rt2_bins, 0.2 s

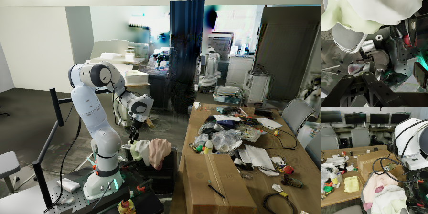R 221 196 437, -38 9 -92, -24 -97 1, 61. Camera -205 -900 1215, 48 78 -41, 85 -52 0

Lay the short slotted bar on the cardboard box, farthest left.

0 120 138 116 129 129 137 79
